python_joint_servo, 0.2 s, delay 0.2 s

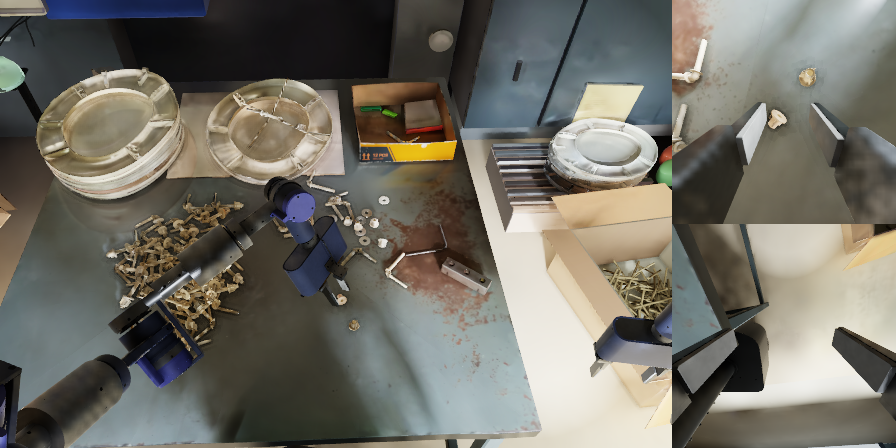R joints 119 -70 -68 -105 12 139 -4, 420 -464 117, 1 1 -100, 1 -100 -1, 90. L joints 34 85 -53 -57 -57 90 67, 560 102 60, -13 -40 -91, -92 39 -4, 40. Camera -71 23 1086, 63 9 -77, 13 -99 0
right.servo_j([2.075, -1.216, -1.188, -1.828, 0.218, 2.422, -0.075])
right.gripper.move(0.090)
left.servo_j([0.599, 1.487, -0.930, -1.001, -0.993, 1.577, 1.173])
left.gripper.move(0.040)

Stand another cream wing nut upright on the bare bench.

left.servo_j([0.424, 1.548, -0.917, -0.563, -1.153, 1.597, 1.797])
left.gripper.move(0.039)
